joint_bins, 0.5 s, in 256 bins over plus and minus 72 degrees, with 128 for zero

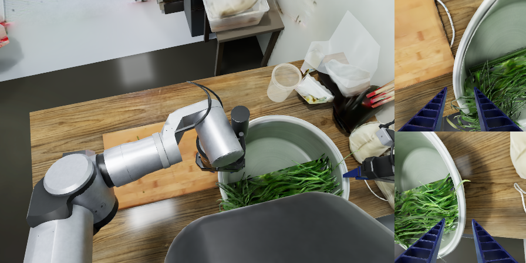R joints 23 -56 -27 -101 -86 84 -89, 190 -439 136, 19 35 -92, -25 -89 -39, 47. L joints -75 16 -67 -84 70 84 25, 289 -87 140, -4 -13 -99, -28 -95 14, 47. Camera 142 20 922, 33 -8 -94, -23 -97 0

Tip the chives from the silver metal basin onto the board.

124 131 135 131 133 124 127 113 132 123 123 137 123 121 132 114
